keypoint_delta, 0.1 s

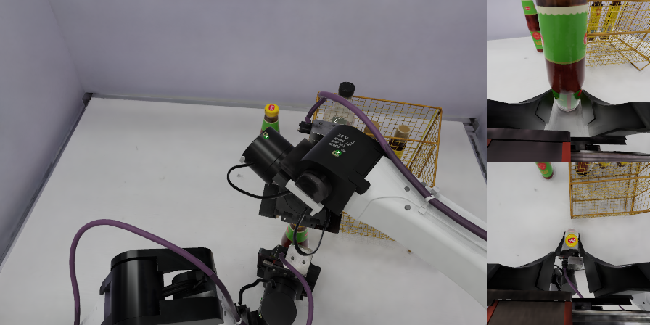R 89 545 345, 11 82 57, 97 3 -25, 59. L 98 733 363, 33 5 94, 94 1 -33, 53. Camera 777, 0 77 64, 100 0 0

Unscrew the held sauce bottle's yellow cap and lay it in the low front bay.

R502502496505507495514500491 L500500500462500513538500487
